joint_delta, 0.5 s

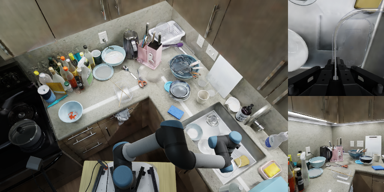R joints -263 -46 82 -123 -102 -31, 162 -689 -22, -21 2 -98, -77 -62 16, 4. Camera -182 -126 1450, 51 0 -86, 0 -100 0

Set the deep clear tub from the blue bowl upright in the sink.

R502560466519481539497
